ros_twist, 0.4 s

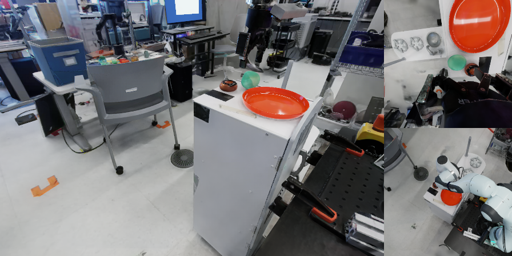R 638 -85 77, 2 0 -100, -1 100 0, 88. Camera 289 484 263, 62 -54 -57, -66 -75 0

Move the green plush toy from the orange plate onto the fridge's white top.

twist: {linear: {x: 0.000, y: -0.001, z: 0.035}, angular: {x: -0.01, y: 0.00, z: 0.00}}
gripper: {position: 0.088}
